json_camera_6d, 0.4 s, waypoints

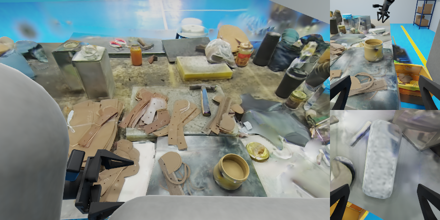R 687 145 492, -21 40 89, 85 -38 37, 90. L -84 163 368, 99 0 12, 8 70 -71, 89. Base. Camera 542, 1 -71 -71
{"right": {"position": [0.687, 0.145, 0.492], "rotation": [-0.488, -0.834, 0.258, 0.847, -0.381, 0.371], "gripper": 0.090}, "left": {"position": [-0.084, 0.163, 0.368], "rotation": [0.088, -0.710, -0.698, 0.085, 0.704, -0.705], "gripper": 0.089}, "base": [0.000, 0.000, 0.000]}

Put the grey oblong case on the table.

{"right": {"position": [0.666, 0.159, 0.542], "rotation": [-0.386, -0.879, 0.279, 0.905, -0.302, 0.299], "gripper": 0.090}, "left": {"position": [-0.084, 0.163, 0.368], "rotation": [0.090, -0.706, -0.702, 0.076, 0.708, -0.702], "gripper": 0.090}, "base": [0.000, 0.000, 0.000]}
